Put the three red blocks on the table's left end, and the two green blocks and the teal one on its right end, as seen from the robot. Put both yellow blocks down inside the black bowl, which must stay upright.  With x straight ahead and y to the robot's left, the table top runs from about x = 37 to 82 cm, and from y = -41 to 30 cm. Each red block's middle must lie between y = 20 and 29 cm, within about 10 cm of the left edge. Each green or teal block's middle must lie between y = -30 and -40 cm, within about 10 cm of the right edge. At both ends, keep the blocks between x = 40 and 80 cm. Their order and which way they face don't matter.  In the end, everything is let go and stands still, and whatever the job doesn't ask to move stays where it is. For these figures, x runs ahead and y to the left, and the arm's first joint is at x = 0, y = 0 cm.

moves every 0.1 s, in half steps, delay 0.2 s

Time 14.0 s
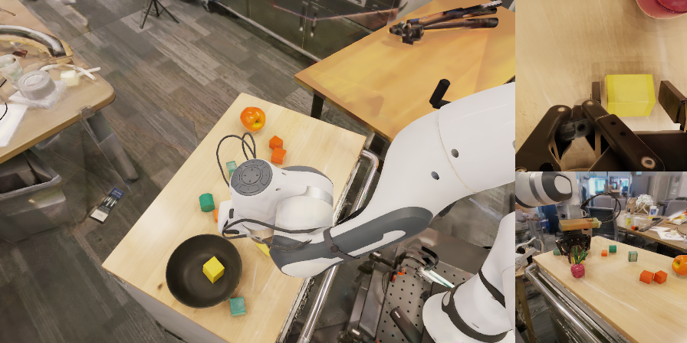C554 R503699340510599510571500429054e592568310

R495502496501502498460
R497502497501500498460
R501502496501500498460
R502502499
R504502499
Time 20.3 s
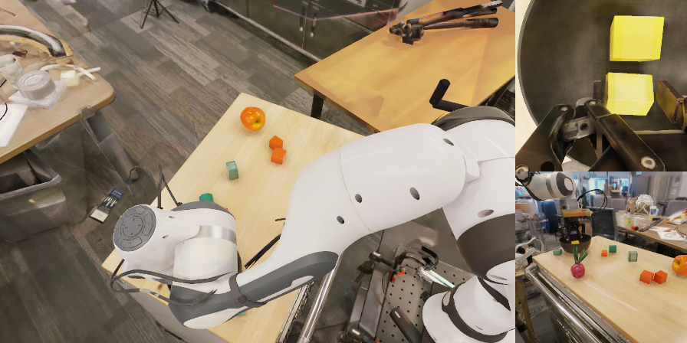C554 R462697317510599511570501429056e566583308

R529412608493544508500
R539424638493554510500
R549450656493562510500
R558474658493564510500
R555498641495560511500
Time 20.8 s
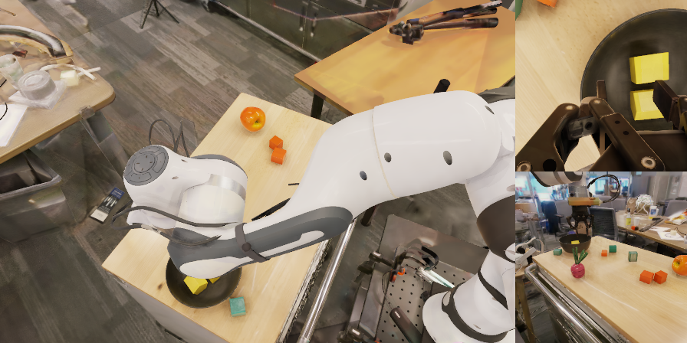C554 R465683333507600505555500416050e572578312

R547512626496556513500
R529526587499544512500
R517532557499532510500
R503524524500520508500
R494514505502514507500
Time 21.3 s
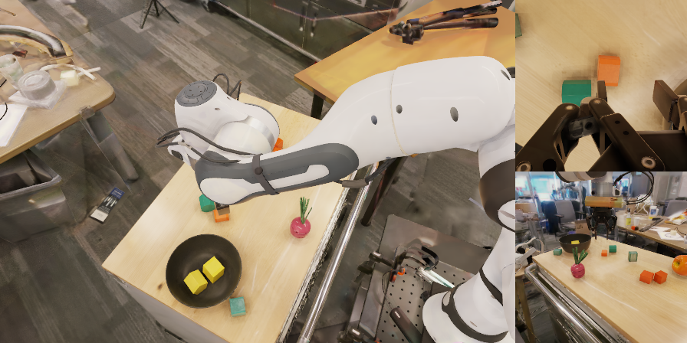C554 R475682360503600499526499403050e578576318

R490506499503510505500
R490502499503508505500
R490500499503506505500
R490500499503506505500
R492500498
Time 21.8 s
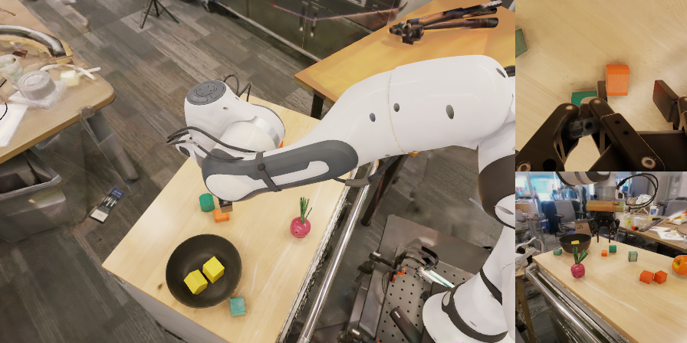C554 R476685362502600499521499402050e578576319

R497500497
hold
hold
R501498502
hold
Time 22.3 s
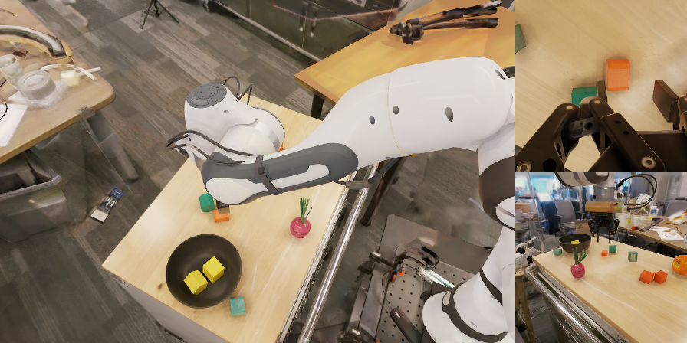C554 R475685362500600500519500402050e578576318

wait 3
R500520500
R500538500
R499570502500498500500
R495594503
R493594504
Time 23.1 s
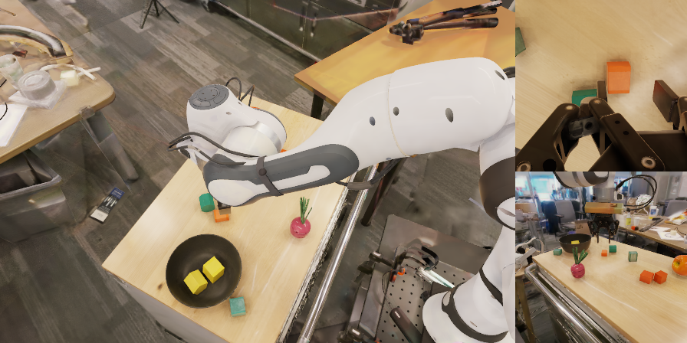C554 R476687362500600500518500402050e578576318

R491582504
R491552504
R489526503
R489510503
R489504503
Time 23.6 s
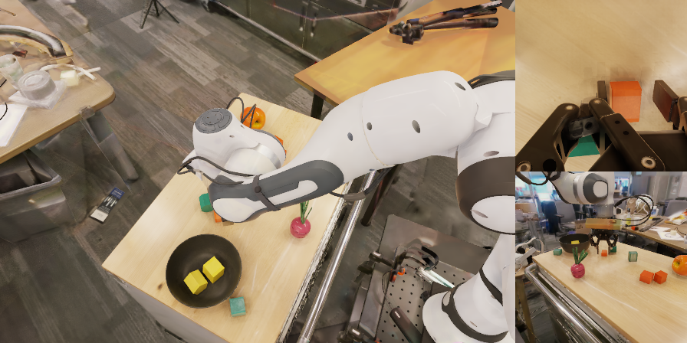C554 R476700362500600500518500402050e573579320

R491504504
R491504504
R491504502498496499460
R491504502498496499460
R491504502498496499460
R493504502499498498463
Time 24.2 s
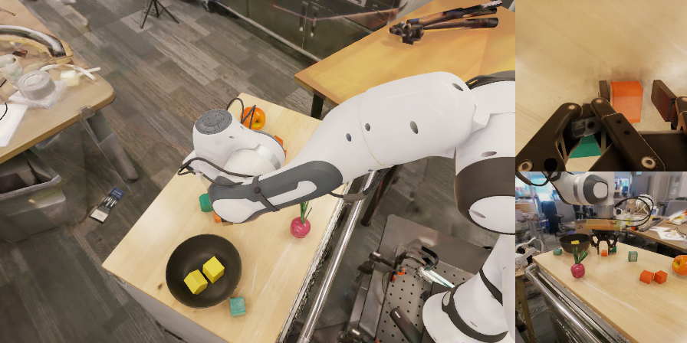C554 R476700362500600500518500402042e573579320

R498504501499498498472
R500504500499500498472
R504504499499500498472
R507504498
R507502498
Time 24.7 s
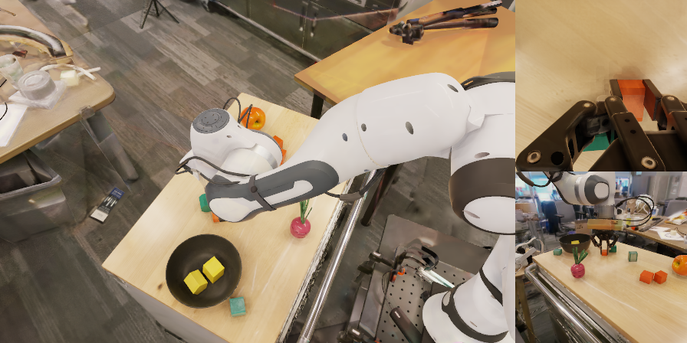C554 R474701362499600500520500402027e572580320

R507502498
R507502498
R507502498
R504502499
R504502499
R504502499
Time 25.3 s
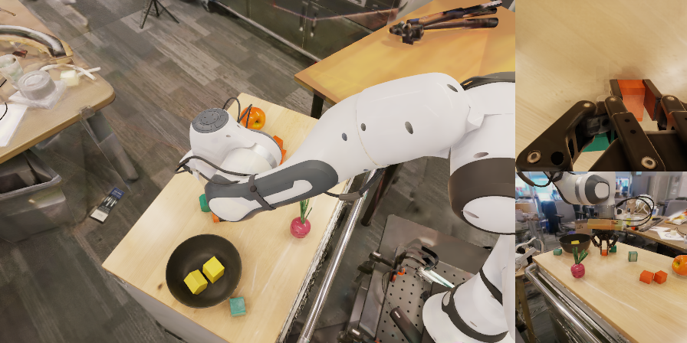C554 R474701362500600500520500402027e572580321

R504502499
R504502499
R504502499
R504502499
R502478499
R500454500
R473434499
R444416498
R395418480503504505490
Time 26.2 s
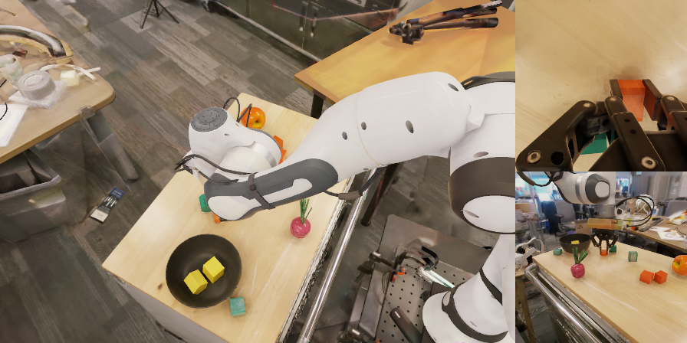C554 R475700362502600499520498402027e572580321

R359432463503506505490
R337460432503508503490
R328484411504510501490
R342502392504510501490
R357506383506510502490
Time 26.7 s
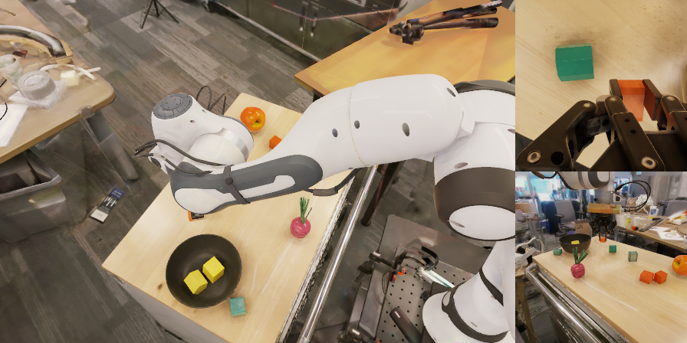C554 R458688355501600497520497402027e566584320

R389510395506510502490
R414510408508510502490
R439516437508508502490
R453520459508508502490
R468520482508506502490
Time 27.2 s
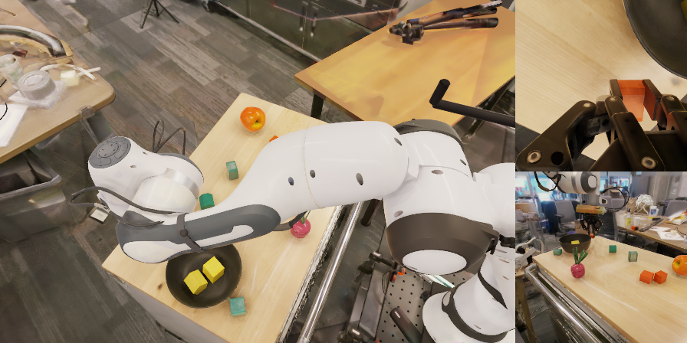C554 R439693332502600496517496401027e553597315

R474520495509506505490
R479514502509506505490
R479508502508504507490
R476502503508504507490
R474500503510504509490
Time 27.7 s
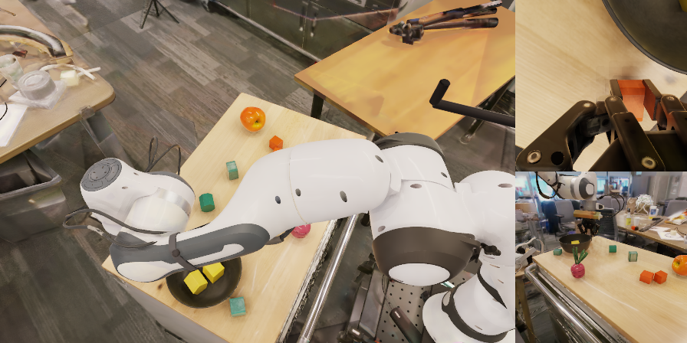C554 R437699327504600496515495401027e550602313

R474496503510504509490
R476496503510504509490
R476496503508504507522
R476496503508504507522
R479496502508504507522
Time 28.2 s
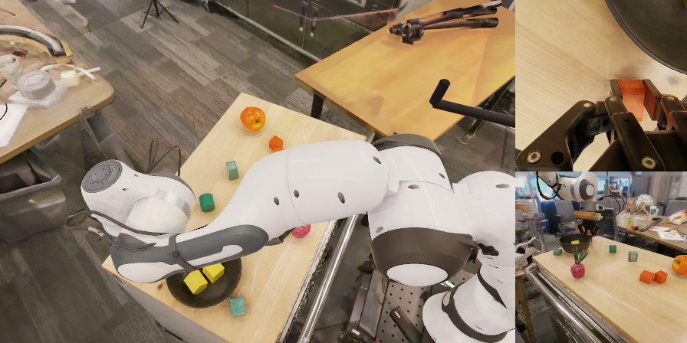C554 R437700327504600496515495401027e549602313

R479494502508504507515
R480490503508502507506
R486490504509502505500
R492492506505500504500
R498496508
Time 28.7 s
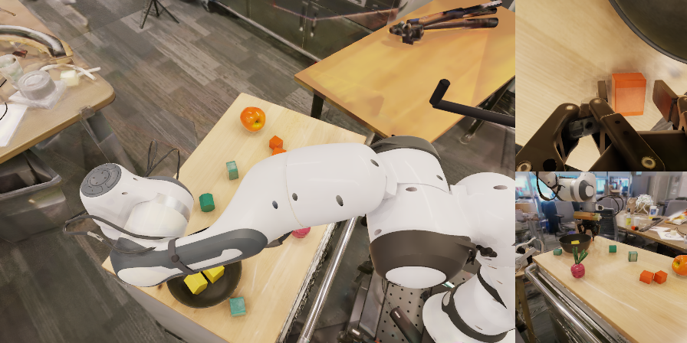C554 R434700327501600497514497401049e549603313

R502498507
R505500506
R504500501
R504500499
R505500497
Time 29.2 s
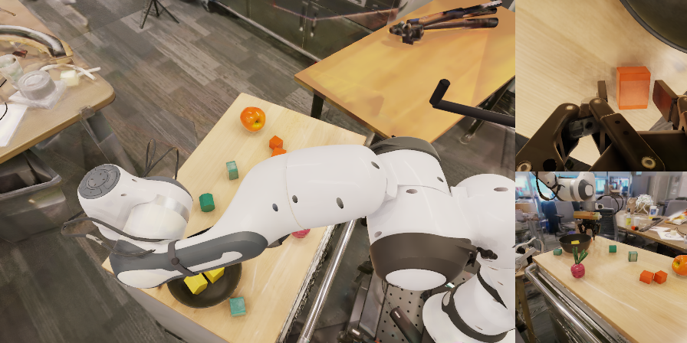C554 R433700328500600499513499401049e549603312

R505500497
R505500497
R505500497
R505500497
R505500497
R502498499
R502496499
R502496499
R502496499
hold
